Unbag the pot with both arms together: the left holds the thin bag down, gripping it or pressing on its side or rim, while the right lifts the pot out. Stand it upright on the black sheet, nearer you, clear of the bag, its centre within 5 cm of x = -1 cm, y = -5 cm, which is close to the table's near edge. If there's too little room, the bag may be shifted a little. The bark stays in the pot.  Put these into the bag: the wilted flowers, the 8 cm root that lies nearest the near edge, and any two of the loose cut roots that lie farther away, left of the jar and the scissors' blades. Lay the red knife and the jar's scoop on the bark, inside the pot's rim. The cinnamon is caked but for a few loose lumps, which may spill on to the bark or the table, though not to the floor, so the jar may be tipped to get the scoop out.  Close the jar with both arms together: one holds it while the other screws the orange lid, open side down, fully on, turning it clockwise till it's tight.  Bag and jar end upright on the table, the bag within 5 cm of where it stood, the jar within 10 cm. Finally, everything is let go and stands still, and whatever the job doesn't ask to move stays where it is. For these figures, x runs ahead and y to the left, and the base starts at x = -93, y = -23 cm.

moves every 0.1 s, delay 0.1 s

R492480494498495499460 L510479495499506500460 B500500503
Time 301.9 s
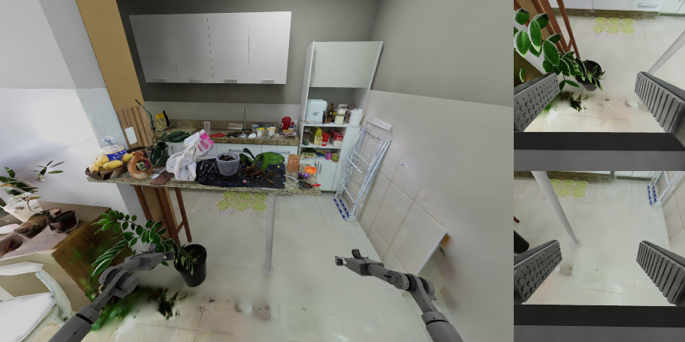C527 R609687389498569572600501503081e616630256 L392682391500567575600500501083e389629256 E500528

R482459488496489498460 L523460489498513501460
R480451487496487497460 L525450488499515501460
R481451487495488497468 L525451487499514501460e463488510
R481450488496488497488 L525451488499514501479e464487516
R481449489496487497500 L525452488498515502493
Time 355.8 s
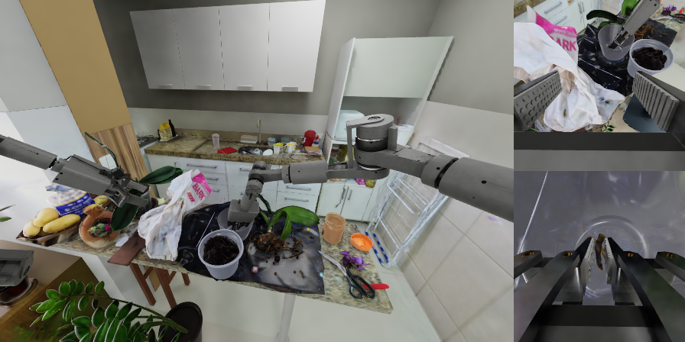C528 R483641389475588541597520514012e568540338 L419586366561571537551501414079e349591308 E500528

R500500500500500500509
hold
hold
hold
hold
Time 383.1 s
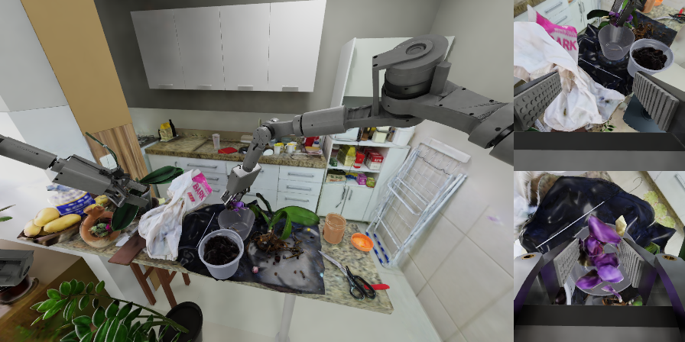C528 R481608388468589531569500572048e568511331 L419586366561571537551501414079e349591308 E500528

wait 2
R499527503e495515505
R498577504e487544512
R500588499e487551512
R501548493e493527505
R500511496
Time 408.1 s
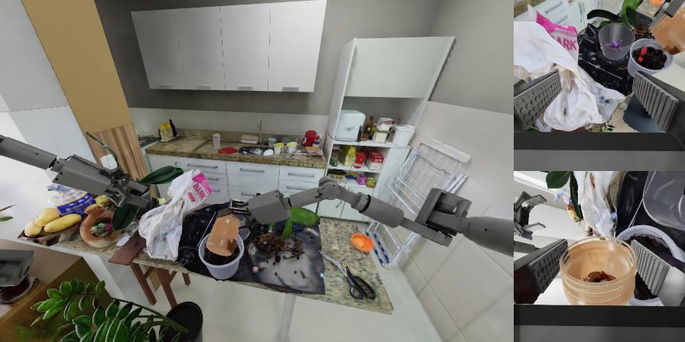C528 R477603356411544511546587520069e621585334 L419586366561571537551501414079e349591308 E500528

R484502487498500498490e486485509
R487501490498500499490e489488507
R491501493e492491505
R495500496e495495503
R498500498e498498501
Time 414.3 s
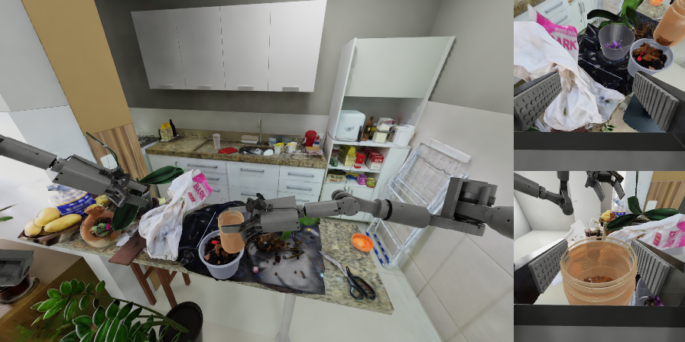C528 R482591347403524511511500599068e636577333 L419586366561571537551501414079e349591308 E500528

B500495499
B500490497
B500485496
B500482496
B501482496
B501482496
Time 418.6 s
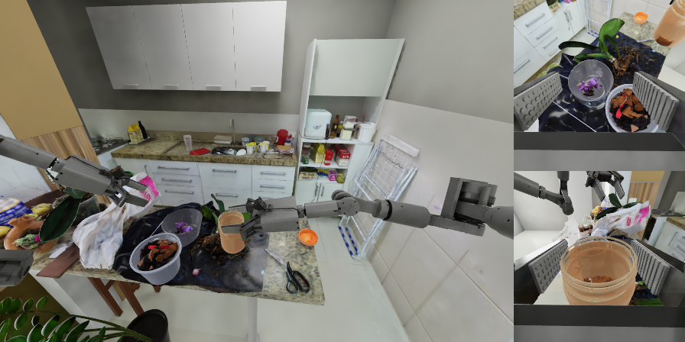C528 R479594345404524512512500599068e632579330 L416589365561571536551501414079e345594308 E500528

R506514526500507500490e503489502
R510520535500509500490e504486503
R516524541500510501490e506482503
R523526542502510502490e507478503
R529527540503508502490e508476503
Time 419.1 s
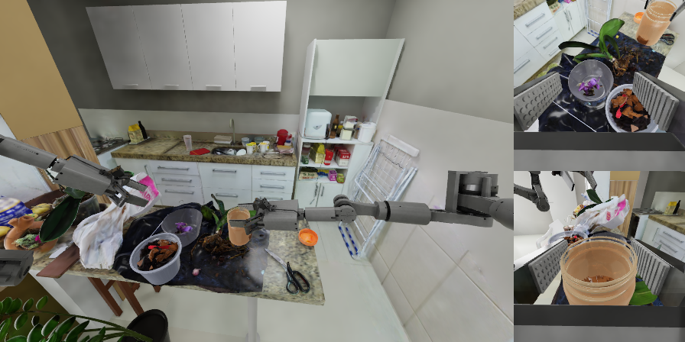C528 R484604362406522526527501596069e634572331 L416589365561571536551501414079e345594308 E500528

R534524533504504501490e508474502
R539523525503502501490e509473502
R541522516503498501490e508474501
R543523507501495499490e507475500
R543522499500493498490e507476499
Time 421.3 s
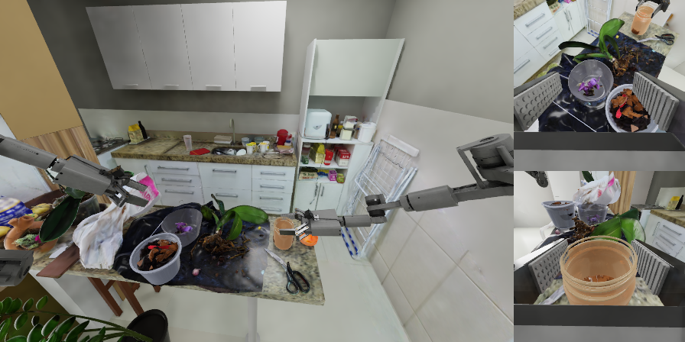C528 R524626373404523518518499598069e641550332 L416589365561571536551501414079e345594308 E500528

R502503503
R501502501
R501503501
R501504501
R501504501
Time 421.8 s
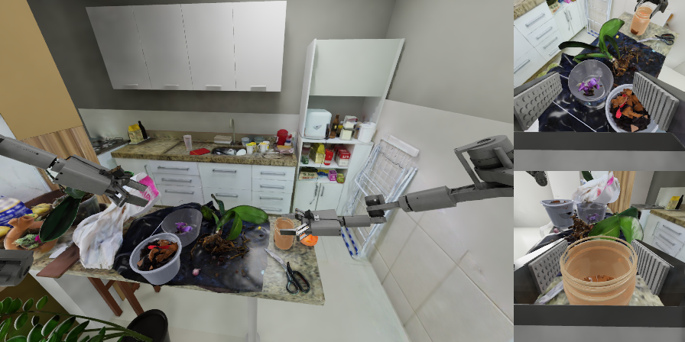C528 R524628374404523518518499598069e640551332 L416589365561571536551501414079e345594308 E500528

R501504501
R500504500
R500504500
R500504500
R500500500
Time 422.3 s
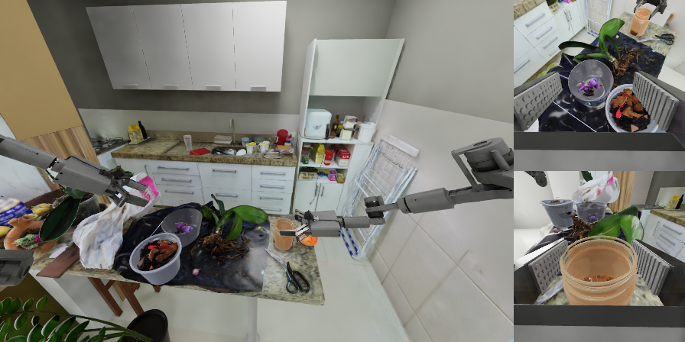C528 R524628374404522517518500598069e640553332 L416589365561571536551501414079e345594308 E500528

R500500500
R501500500
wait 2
L503502502499500499500e502502500
L511508509498496497500e505508499
L520515518498492494500e510516496
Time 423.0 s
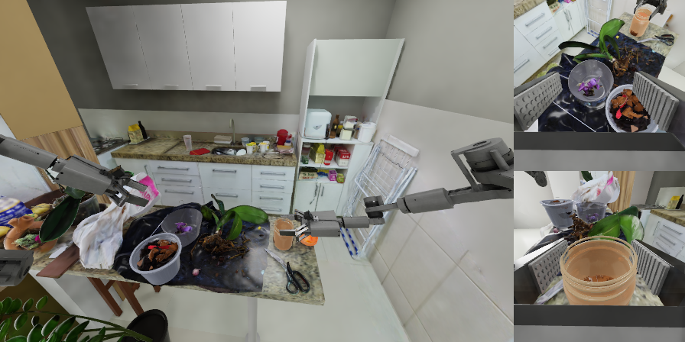C528 R524628374404522517518500598069e640553332 L417589366561570537552499415079e346595307 E500528

L529524522497490492500e515523493
L537530525496488490500e520528490
L544533525496487489500e524532487
L549533521497487487500e527534483
L554530515499489486500e529536479
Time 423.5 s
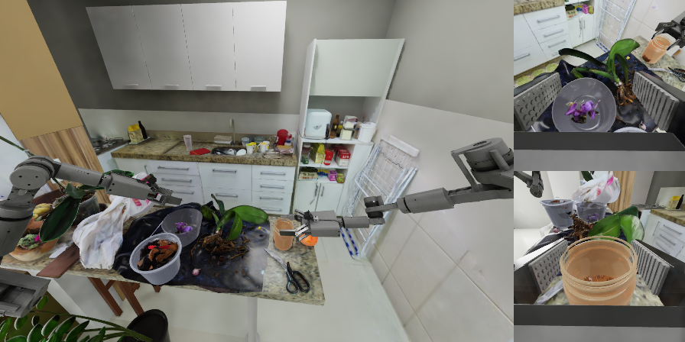C528 R524628374404522517518500598069e640553332 L435601380564560548568484429079e355608303 E500528

L555526508500491486500e530534476
L555518502501492485500e530531475
L554511495501494485500e529528474
L549505490502496487500e526523476
L542500488502498488500e522518479
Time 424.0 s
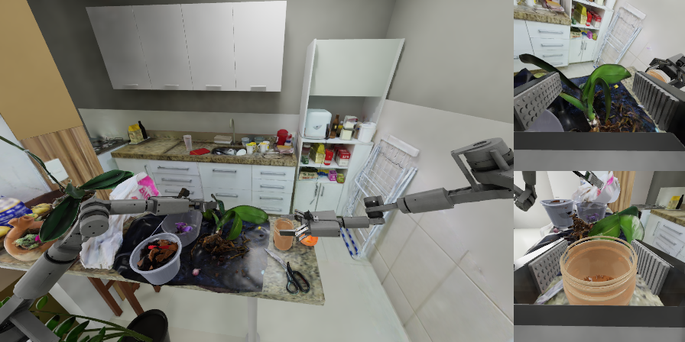C528 R524628374404522517518500598069e640553332 L462610384569540560572466440079e370624291 E500528

L532497488501499491500e517513483
L518498492501499495500e510507490
L507499496e503503495
L501501499
hold
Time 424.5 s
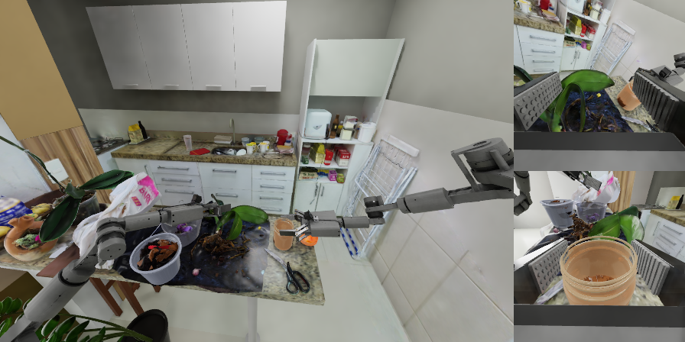C528 R524628374404522517518500598069e640553332 L474609380572531562569460440079e376629285 E500528

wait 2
L503501499e500499502
L510504497498501501500e501498506
L520509493497502502500e505496512
L529512491496503503500e507495516
L535517487495503505500e510493520
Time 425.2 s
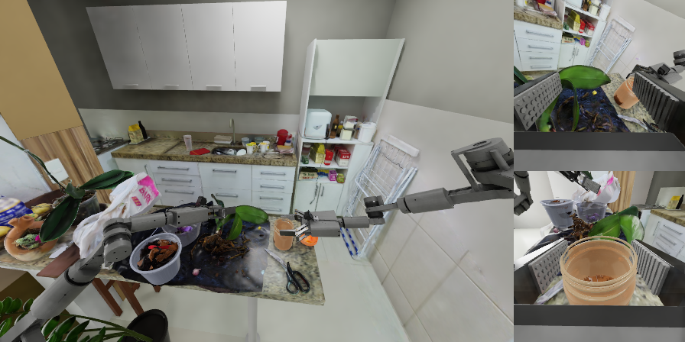C528 R524628374404522517518500598069e640553332 L480612377572534560569458440079e378628288 E500528

L540518485496503506500e512491524
L543522482497502507500e513489526
L542524481497501508500e515487528
L540526480499501509500e517484530
L537526481501500509500e519482531
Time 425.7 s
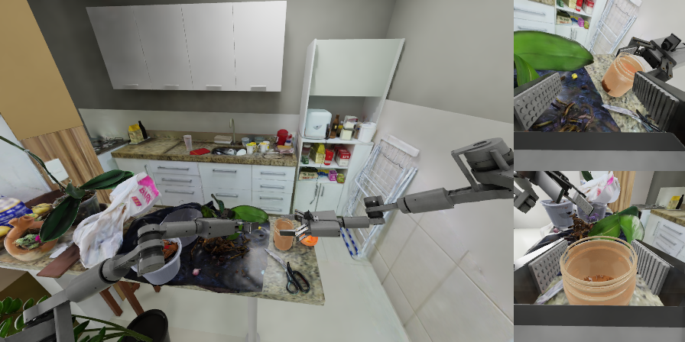C528 R524628374404522517518500598069e640553332 L500623369569547555572462442079e384622301 E500528

L533526483503499510500e521480530
L528524487505498509500e522478530
L524521489507498507500e522477529
L519519493510498507500e522476527
L515515497512497505500e523475525
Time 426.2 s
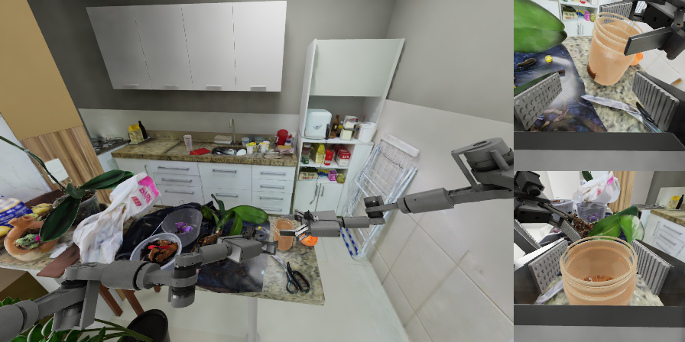C528 R524628374404522517518500598069e640553332 L515638362558552563580479444079e396610317 E500528

L512510499513498503500e522475523
L510507501514500502500e521475520
L507504503514500501500e520476518
L505501504513501499500e518477515
L506498503512503498500e516479513
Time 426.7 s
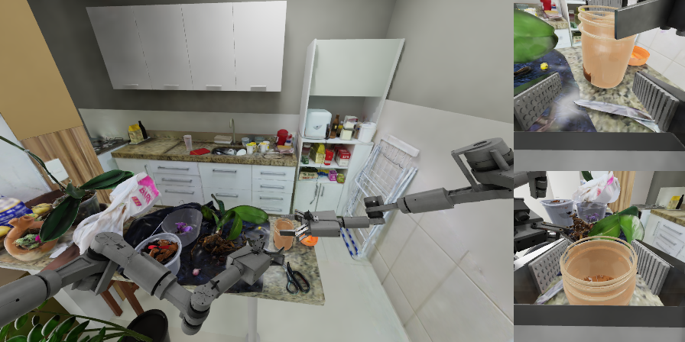C528 R524628374404522517518500598069e640553332 L520641363556536575582493443079e406599327 E500528

L504498503511503499500e514481511
L502497503510503499500e513484508
L502497503508503498500e510487507
L501498502505502499500e507491504
L501498501503501500500e504495502
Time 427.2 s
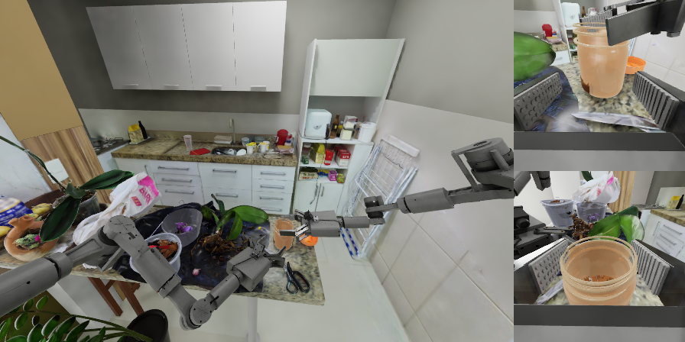C528 R524628374404522517518500598069e640553332 L521640365560522577579500439079e412591331 E500528

Le502498501
hold
hold
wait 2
L508503508e505499500
L525507524e517496499
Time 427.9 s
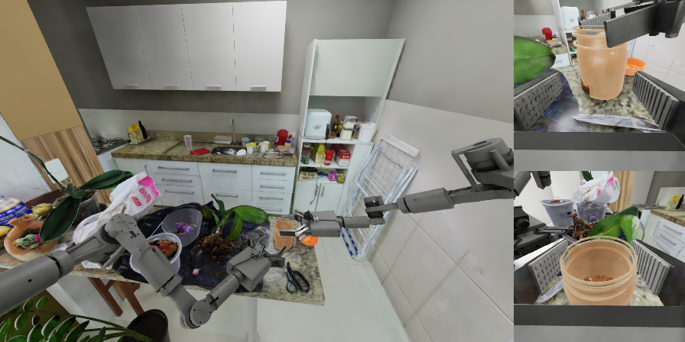C528 R524628374404522517518500598069e640553332 L522640365560521577579500438079e414590332 E500528

L536506537e526493499
L529501531e522493499
L513498514e510496500
L503498503
hold
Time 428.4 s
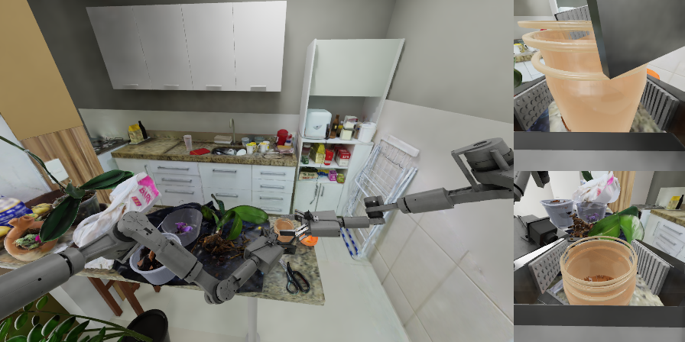C528 R524628374404522517518500598069e640553332 L533641378560520577579501438079e422588331 E500528

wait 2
L500500500500500500491
L500500500500500500491
L500500500500500500483
L500500500500500500483
L500500500500500500491
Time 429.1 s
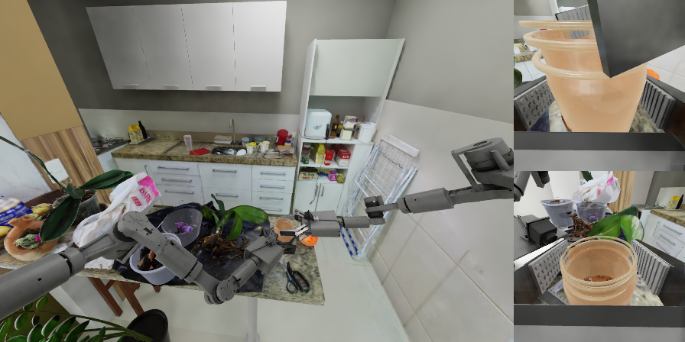C528 R524628375404522517518500598069e640553332 L533641378560521577579500439077e422588331 E500528

L500500500500500500491
L500500500500500500491
hold
hold
hold
R500500500500500500514
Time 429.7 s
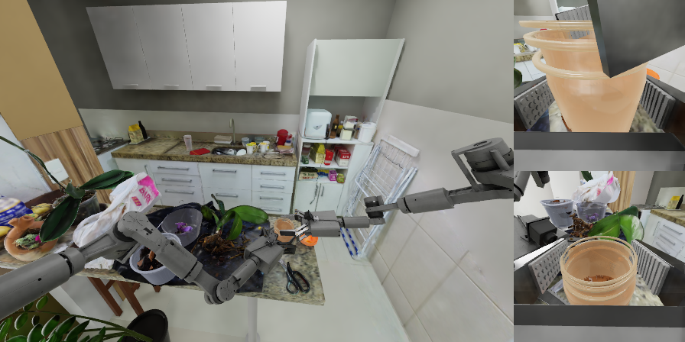C528 R524628375404522517518500598069e640553332 L533641378560521577579500439077e422588331 E500528

R500500500500500500513
R500500500500500500511
R499499501500500501506
R499499500
hold
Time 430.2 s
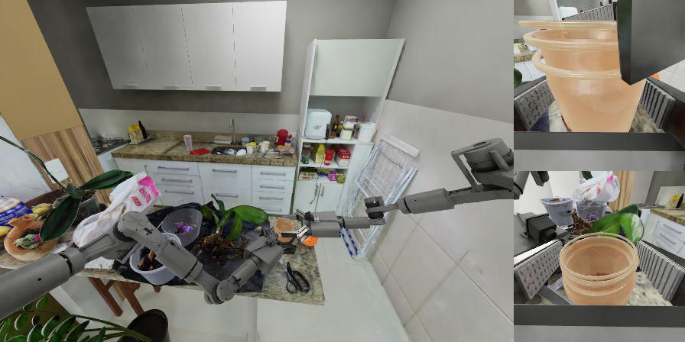C528 R525629375404522518518500598078e640553332 L533641378560521577579500438077e422588331 E500528

hold
R510493498
R520485497
R525482497
R524482497
R513489499
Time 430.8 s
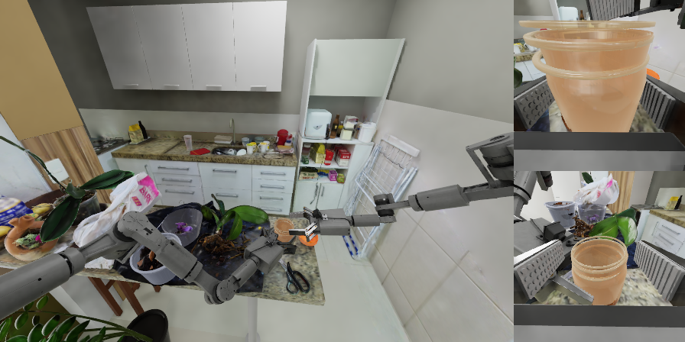C528 R532624373404522518518500598078e645548329 L533641378560521577579500438077e422588331 E500528

R504497500
hold
hold
R504503503e500501500
R516510509e501508499
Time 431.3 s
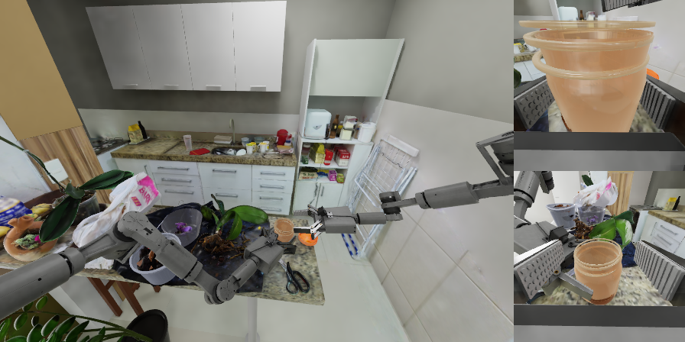C528 R535622373404522518518499598078e647546328 L533641378560521577579500438077e422588331 E500528

R531519515501501501500e504517498
R545528515501502502500e505525496
R554533511e505529495
R558536505e506529493
R555533499499499499500e505527492
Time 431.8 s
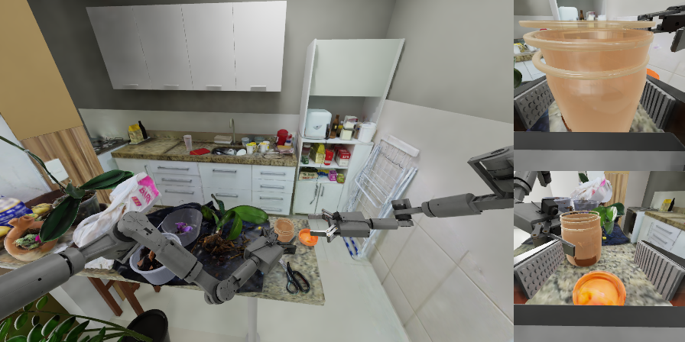C528 R559635379404520519519498598078e649556326 L533641378560521577579500438077e422588331 E500528

R546527494e504522493
R529516495e503513495
R511507497e502505498
R501502500
hold
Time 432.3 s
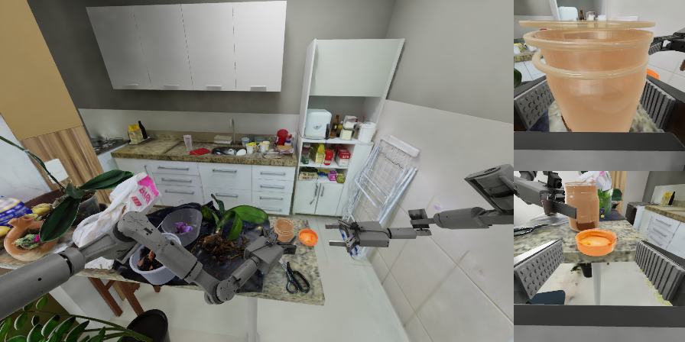C528 R572644377404521518518500598078e651564324 L533641378560521577579500438077e422588331 E500528

hold
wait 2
R489503501e496501502
R468510502e488507507
R462511501e486508508
R479505499e492504504
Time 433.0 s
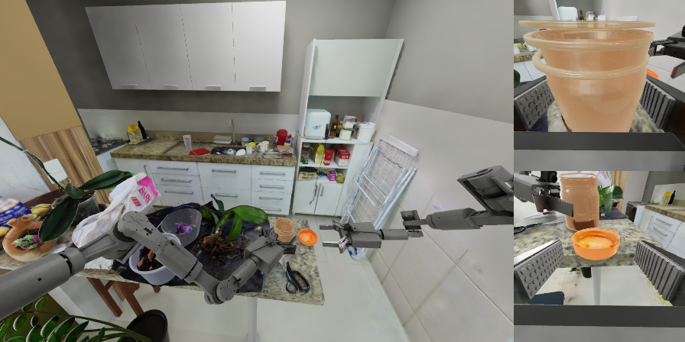C528 R562647377404521518518500598078e648566325 L533641378560521577579500438077e422588331 E500528

R495501499
hold
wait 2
R492501503e496501503
R476504507e488504506
R472504507e486505507
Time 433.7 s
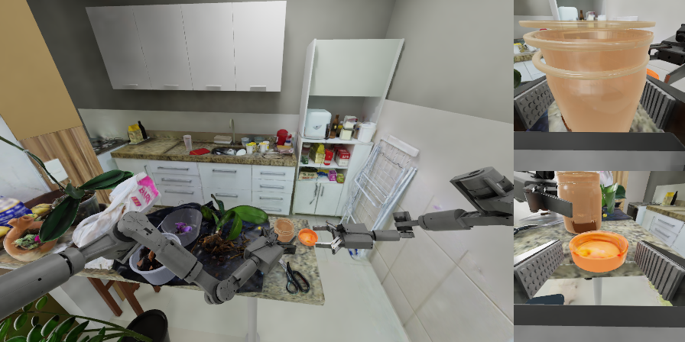C528 R557649379404522518519499598078e645568327 L533641378560521577579500438077e422588331 E500528

R484501502e492502504
R496500500
hold
hold
hold
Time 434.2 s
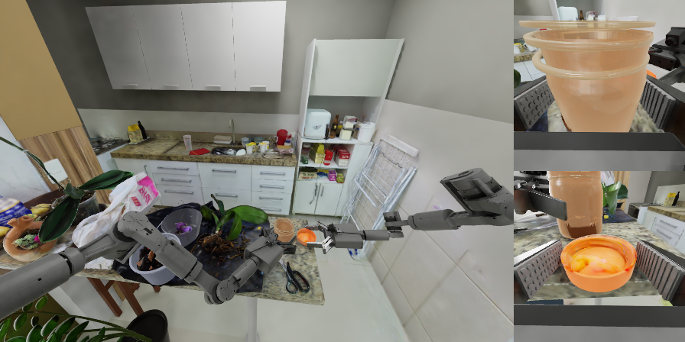C528 R552648379404520517517500598078e641569329 L533641378560521577579500439077e422588331 E500528

R498500500e499499501
R494500501e497499502
R493500501e497499501
R496500501e499499501
hold
hold
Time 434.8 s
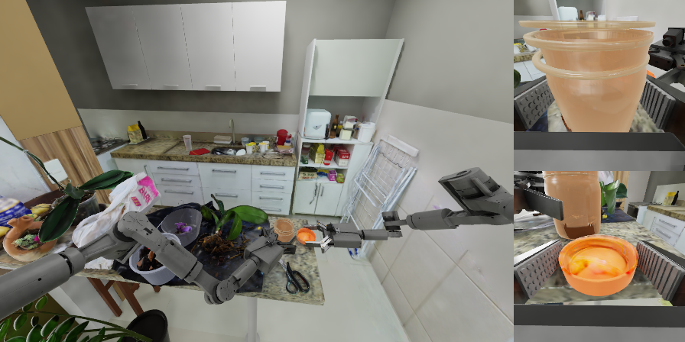C528 R551649380404521518518500598078e641569329 L533641378560521577579500439077e422588331 E500528

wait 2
R500499500500500500493
R500499500500500500493
R500500500500500500486
R500500500500500500486
R500500500500500500493
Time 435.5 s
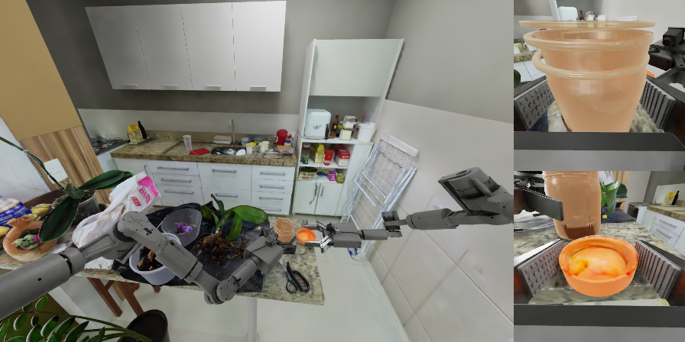C528 R550649380404521517518500598075e641568329 L533641378560521577579500439077e422588331 E500528

R500500500500500500493
R503479496500500501493
R506457493500500503490
R499453490502500510490
R488458485504500516490
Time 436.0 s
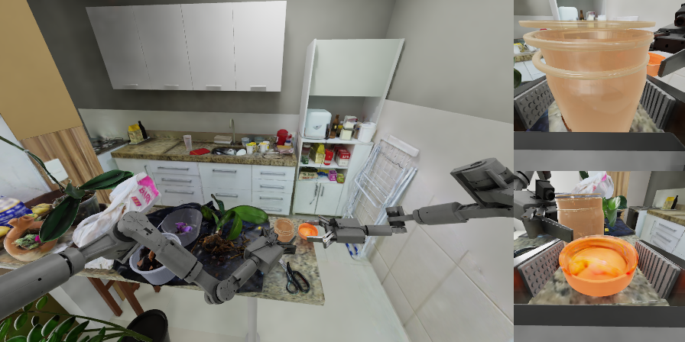C528 R551637379403516518518500598075e645563328 L533641378560521577579500439077e422588331 E500528

R482461481503500518490
R482461481503500518490
R489479489524501507490
R497496497544504495490
R500500500548505491490
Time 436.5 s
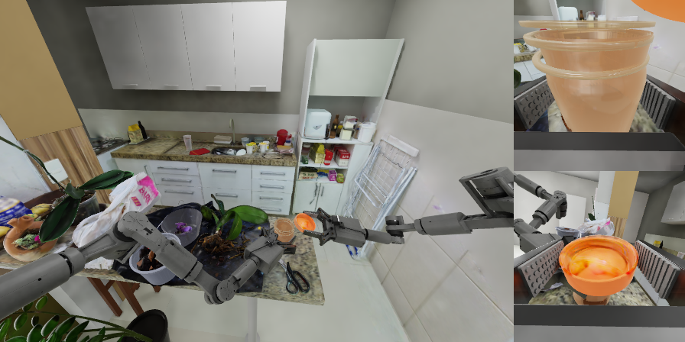C528 R543620371402490517519475595075e649567324 L533641378560521577579500439077e422588331 E500528

R501500500549505491490
R501500500549505492490
R501500500549505492490
R501500501549506491490
R500500501549506491490
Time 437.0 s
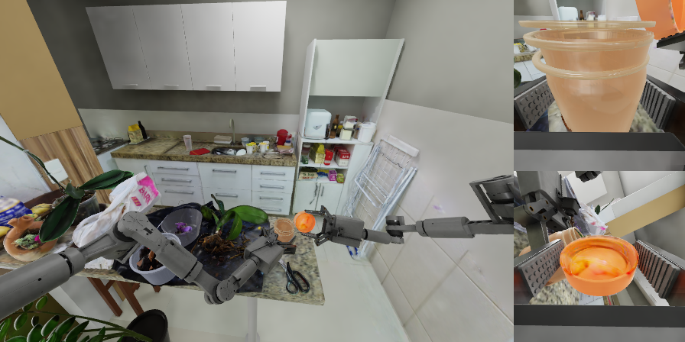C528 R543620371402490517515406531075e651571321 L533641378560521577579500439077e422588331 E500528

R500500500549505492490
R500500500549505492490
R501500500549505491490
R501499500549505491490
R501499500549505492490
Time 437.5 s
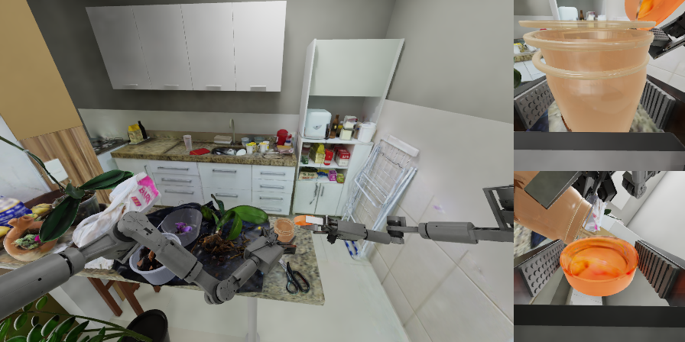C528 R543620371402490517498421439075e654575317 L533641378560521577579500439077e422588331 E500528

R501500500549505492490
R500501500549506491490
R500500500549506491490
R501500500527503495490
R501500500505500499490
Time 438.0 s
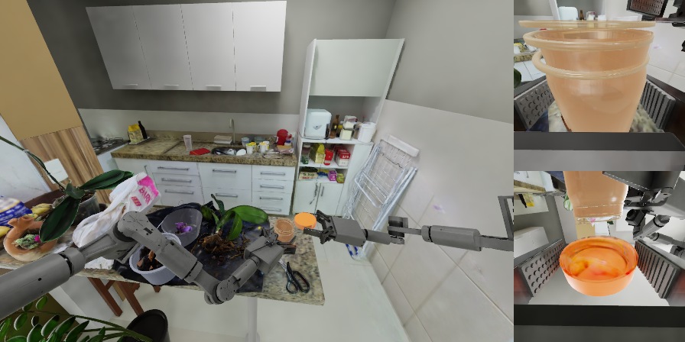C528 R543621371402490518483498402075e657579313 L533641378560521577579500439077e422588331 E500528

hold
hold
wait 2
R494501502e498500502
R478504505499500496490e492498508
R462507507498500493490e487494514
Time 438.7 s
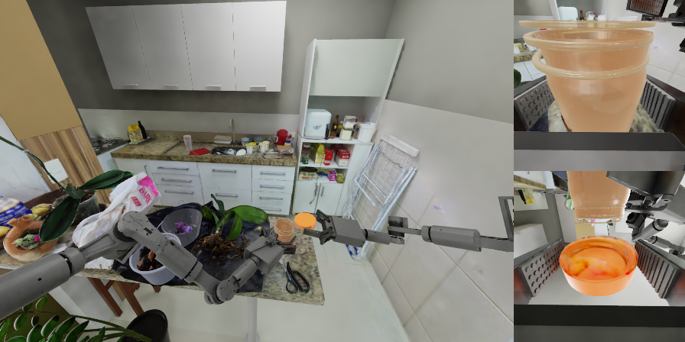C528 R541623372402494519481500402075e656579315 L533641378560521577579500438077e422588331 E500528

R456505506498499492490e483492518
R460505505499500492490e484492517
R473501503501500495490e489494511
R489499499e495497505
R498499500
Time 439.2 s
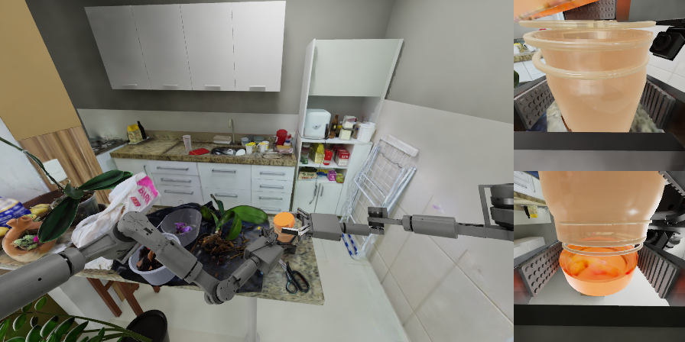C528 R524624374402504517483501401075e650576321 L533641378560521577579500439077e422588331 E500528

hold
hold
hold
R499502500
R499504500
R499504500
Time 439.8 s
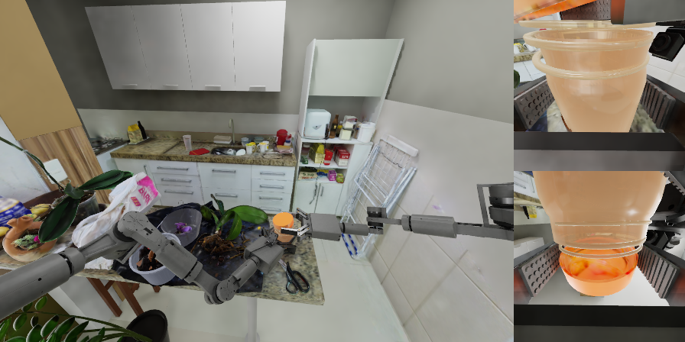C528 R524624374402504518482501402075e649576321 L533641378560521577579500438077e422588331 E500528

R499504500
R499504499
R499504500
R499504500
R499504500
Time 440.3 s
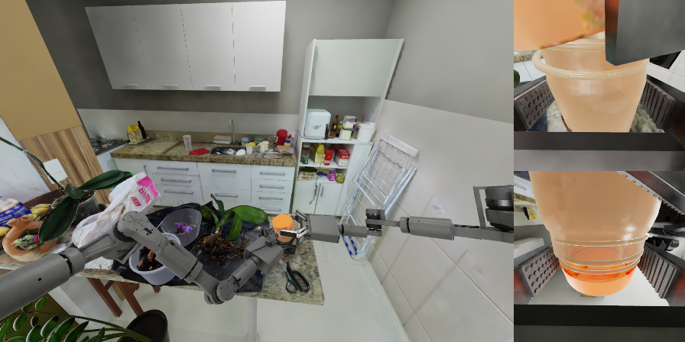C528 R524627374402504518482501402075e648578321 L533641378560521577579500438077e422588331 E500528

R501502499
R504500499
R505500500
R504500500
R504501499
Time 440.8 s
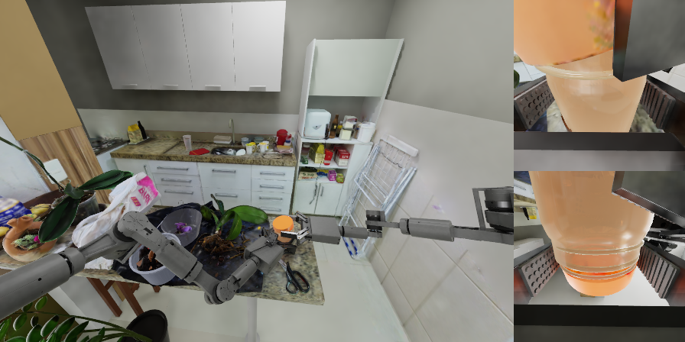C528 R524628374402504517483500402075e648578321 L533641377560521577579500438077e422588331 E500528

R504500499
R504500500
R504500500
R504501499500500502490
R504501499500500504490
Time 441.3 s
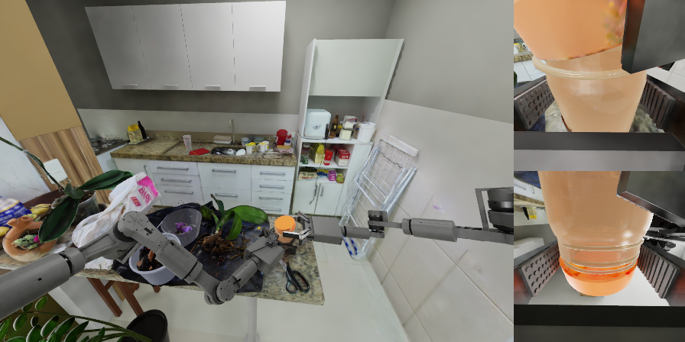C528 R526627373402503517483501401075e649579320 L534641377561521577578500438077e422588331 E500528

R503501500500500504490
R501501500501500509490
R501501500503501514490
R501505502502501513490
R499507501501500510490
